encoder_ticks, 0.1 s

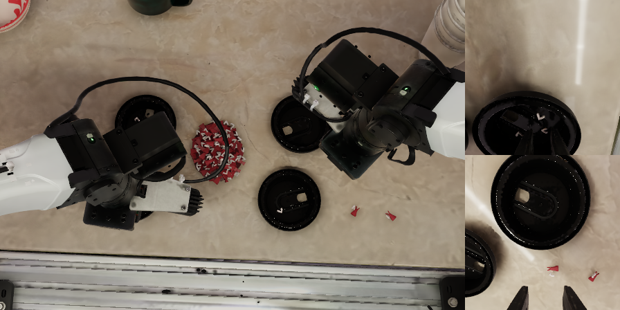R joints 48 96 63 -51 0 3, 212 -165 61, 8 9 -99, 71 -71 0, 32. L joints -60 99 59 -48 0 38, 147 142 26, 1 -3 -100, -99 15 -2, 18. Camera 1 6 860, 24 -2 -97, -1 -100 1
2591,3137,2770,1471,2050,2079,32,1363,3178,2722,1500,2046,2485,18

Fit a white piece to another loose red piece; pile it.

2568,3187,2742,1506,2050,1975,32,1366,3178,2716,1504,2047,2494,18
